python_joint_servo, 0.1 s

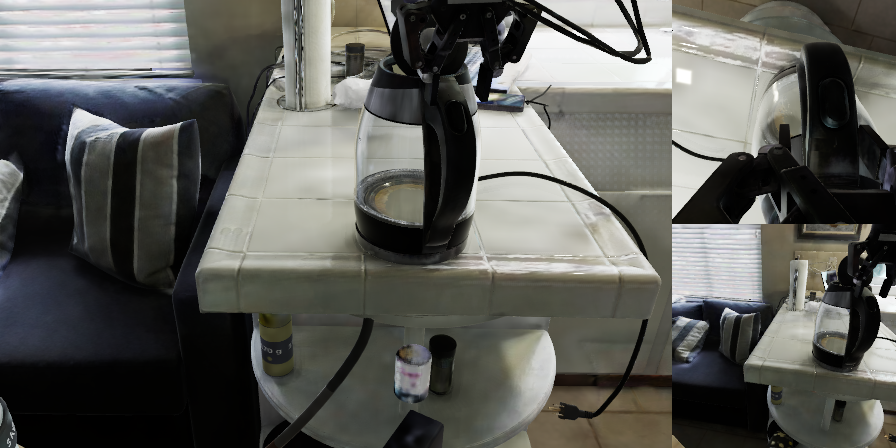R joints -10 -6 -28 -110 7 108 -79, 445 -320 546, 14 10 -98, -62 78 -1, 53. Camera -187 -509 753, 77 41 -49, 47 -88 0
arm.servo_j([-0.181, -0.106, -0.491, -1.921, 0.126, 1.881, -1.384])
arm.gripper.move(0.053)

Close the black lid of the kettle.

arm.servo_j([-0.188, -0.133, -0.531, -1.783, 0.256, 1.721, -1.442])
arm.gripper.move(0.018)
